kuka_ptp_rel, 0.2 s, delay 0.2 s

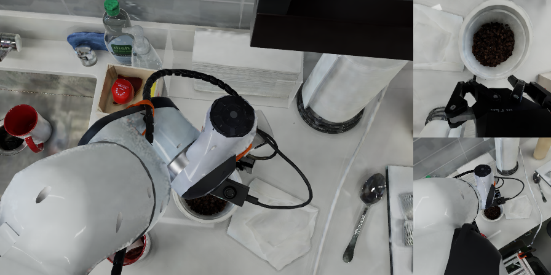R joints -15 18 -12 -137 13 155 -24, 447 -242 42, 3 2 -100, 27 96 3, 87. Camera 228 -235 948, 28 3 -96, 13 -99 0

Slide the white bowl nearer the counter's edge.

PTP_REL {A1 0.08, A2 0.01, A3 0.03, A4 -0.23, A5 -0.02, A6 0.54, A7 0.11}
